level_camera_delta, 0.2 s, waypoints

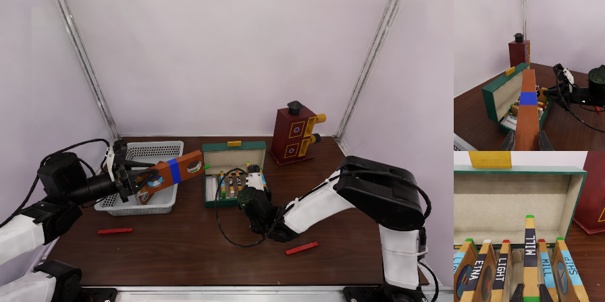R 83 563 502, -4 22 97, 100 -2 5, 12. L -201 404 412, 86 5 51, 51 0 -86, 21. Camera 659, 0 63 77, 100 0 0

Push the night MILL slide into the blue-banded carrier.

R495498500499498501488 L500500500500500500479
